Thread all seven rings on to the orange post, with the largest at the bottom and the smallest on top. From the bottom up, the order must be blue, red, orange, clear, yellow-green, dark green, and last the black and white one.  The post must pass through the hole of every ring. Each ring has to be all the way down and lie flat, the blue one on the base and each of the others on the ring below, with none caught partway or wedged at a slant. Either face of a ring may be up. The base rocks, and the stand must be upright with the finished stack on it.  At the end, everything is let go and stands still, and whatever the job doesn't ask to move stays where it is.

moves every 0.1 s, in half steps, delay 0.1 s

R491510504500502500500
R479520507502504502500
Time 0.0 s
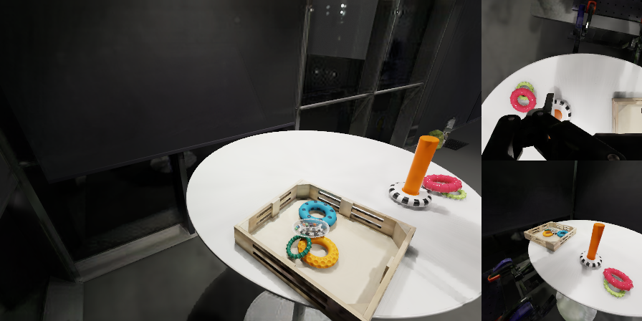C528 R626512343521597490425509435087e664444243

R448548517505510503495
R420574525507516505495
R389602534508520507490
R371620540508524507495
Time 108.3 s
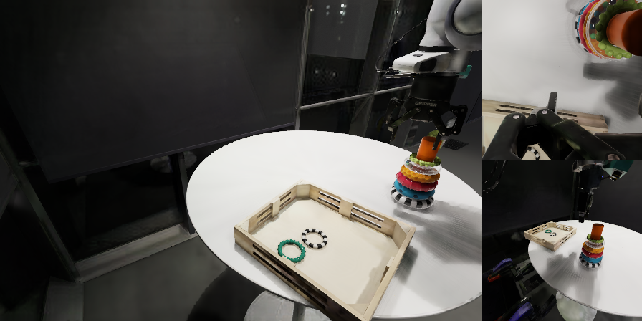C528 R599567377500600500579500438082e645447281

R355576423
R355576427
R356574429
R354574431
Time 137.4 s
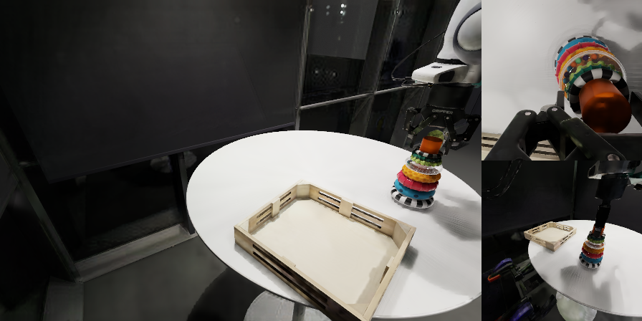C528 R620573386499600499579500438073e648449287

R501502494
R503502493
R501500494
R501498494
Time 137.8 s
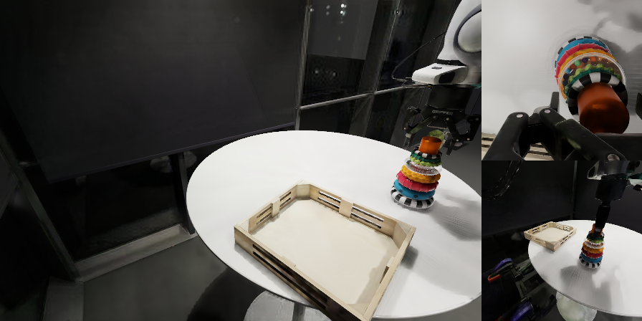C528 R620574386499600500579501438078e648449287

R501496496
R501496496
R502496498
hold
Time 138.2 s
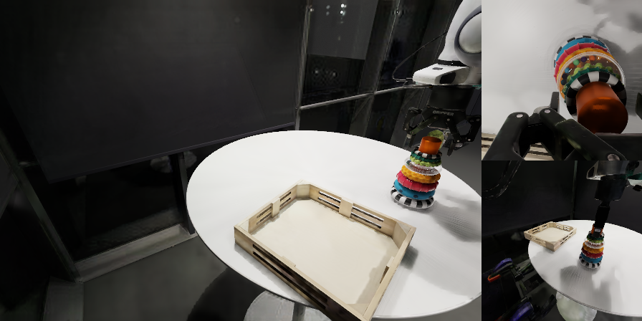C528 R620574386499600500579501438078e649449287

hold
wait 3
R498486500
R498474500
R500438498
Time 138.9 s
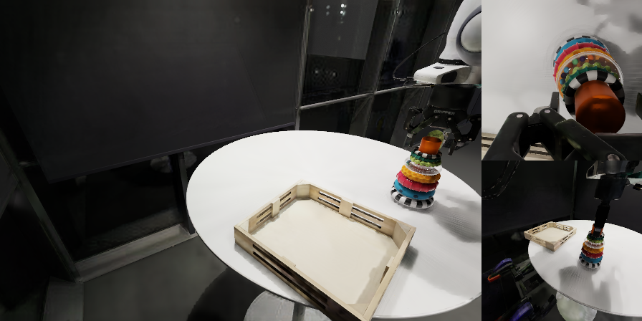C528 R620573386499600500579501438078e649448285

R501406494
R506384470
R511374448
R515386435
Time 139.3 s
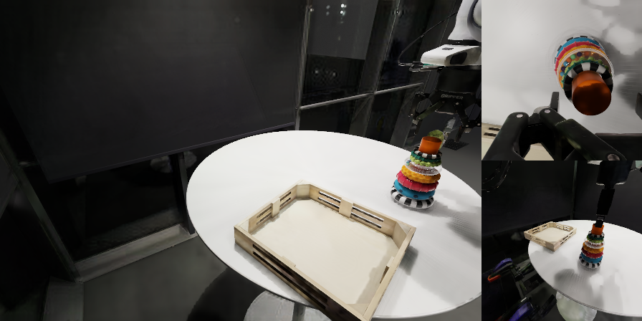C528 R621561385499600502579502438078e650446279

R516402429
R513432436
R509456447
R503480465
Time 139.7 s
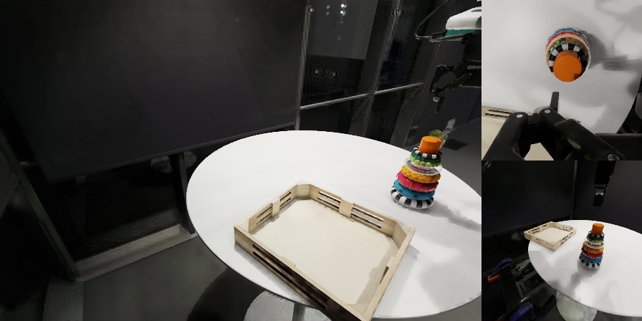C528 R623547377500600503579501438078e653443266

R499494476494500501500
R497500484494500501500
R496500489494500501500
R496498491494500501500
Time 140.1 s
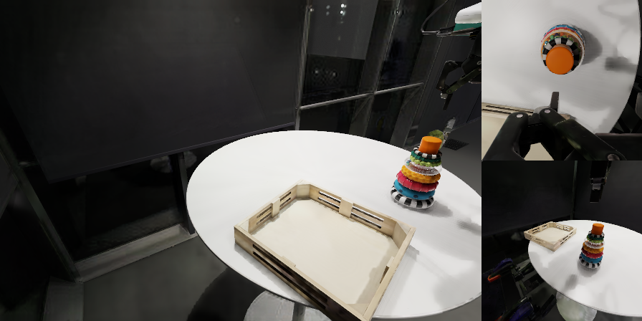C528 R624545375500600503579501438078e654443262

R496498493494500501500
R497498495
R495496497
R496496501
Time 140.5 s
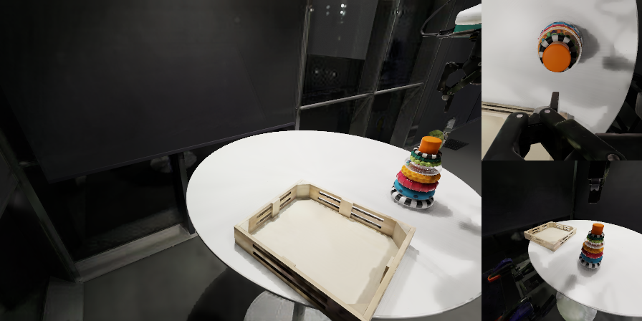C528 R624545373501600501579500438078e654443262

R495494503
R497496505
R497498505
hold
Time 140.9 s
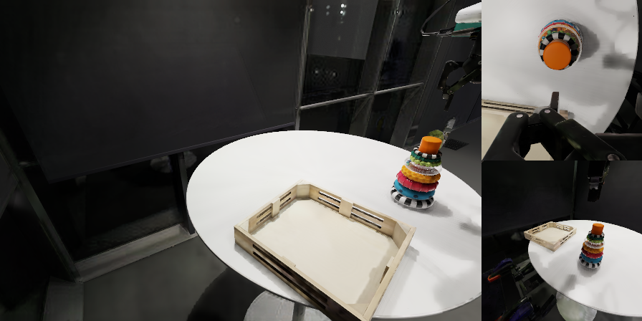C528 R624545373500600500579500438078e654443263

hold
hold
hold
hold
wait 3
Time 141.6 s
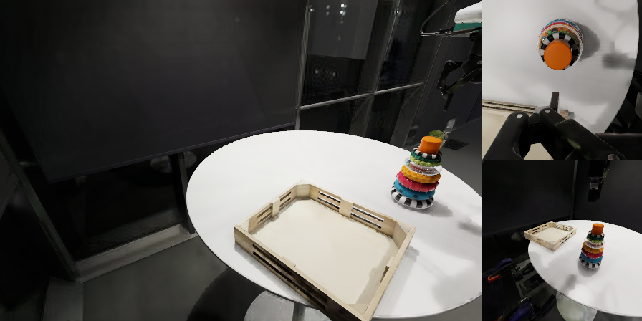C528 R623545373500600500579500438078e654443263

hold
hold
hold
hold
